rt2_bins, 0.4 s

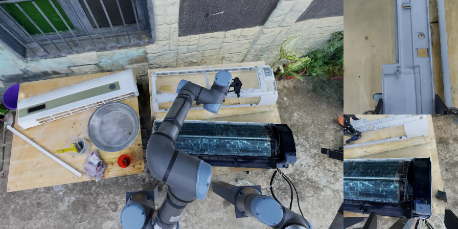R 244 -504 411, 33 22 -92, -1 -97 -23, 87. L 624 -197 93, 14 -22 -97, -99 -2 -14, 67. Camera 214 119 1143, 27 -1 -96, -5 -100 0

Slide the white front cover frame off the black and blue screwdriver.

0 128 128 128 128 128 128 1 116 128 142 128 128 128 177
